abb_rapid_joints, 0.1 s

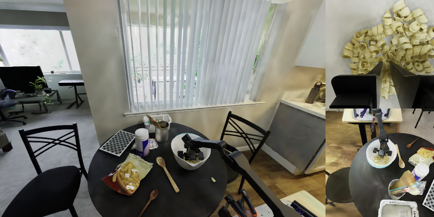R joints 14 159 128 -40 7 28, 568 123 36, 33 -4 -94, -26 -97 -4, 11. Camera -83 519 810, 87 -25 -42, -27 -96 1
MoveAbsJ [14.3,159.4,127.6,-39.9,7.1,28.4], vmax, fine, tool0;
g_MoveTo 11.1;

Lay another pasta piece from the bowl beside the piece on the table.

MoveAbsJ [14.4,156.3,125.3,-40.7,7.2,28.5], vmax, fine, tool0;
g_MoveTo 8.6;
